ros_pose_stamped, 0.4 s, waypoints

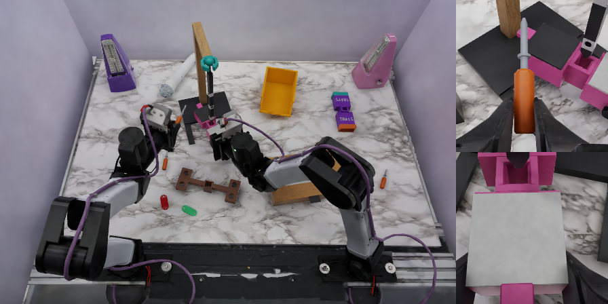R 383 75 55, 83 49 -26, 50 -86 0, 50. L 367 201 153, 89 -43 -11, -44 -90 0, 13. Camera -175 60 936, 50 -1 -87, 0 -100 1
right_pose: {position: {x: 0.3829, y: 0.0752, z: 0.0546}, orientation: {x: -0.767, y: -0.206, z: -0.586, w: 0.160}}
right_gripper: {position: 0.0500}
left_pose: {position: {x: 0.3673, y: 0.2014, z: 0.1530}, orientation: {x: 0.726, y: -0.167, z: 0.650, w: 0.149}}
left_gripper: {position: 0.0125}

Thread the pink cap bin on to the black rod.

right_pose: {position: {x: 0.3831, y: 0.0743, z: 0.0549}, orientation: {x: -0.772, y: -0.201, z: -0.582, w: 0.159}}
right_gripper: {position: 0.0384}
left_pose: {position: {x: 0.3678, y: 0.2014, z: 0.1540}, orientation: {x: 0.726, y: -0.166, z: 0.650, w: 0.148}}
left_gripper: {position: 0.0005}
